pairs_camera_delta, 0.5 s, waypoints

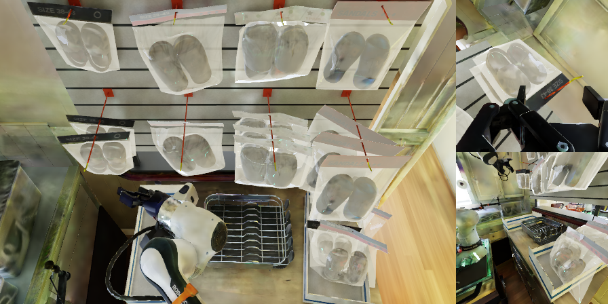R -286 113 995, -79 -25 56, -57 -6 -82, 68. Camera 1504, 0 -59 -80

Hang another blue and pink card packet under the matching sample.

position x=+119 y=+71 z=+70 rotation rx=-9.3 ry=+30.7 rz=-17.1 grip=+1
